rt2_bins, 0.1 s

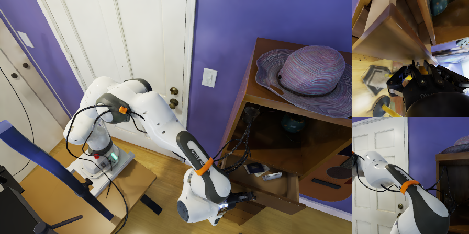R 756 181 -429, 52 73 -45, 53 14 84, 36. Camera 651 -211 404, -37 53 -76, 82 57 0

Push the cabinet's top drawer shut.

0 125 140 128 128 128 128 149
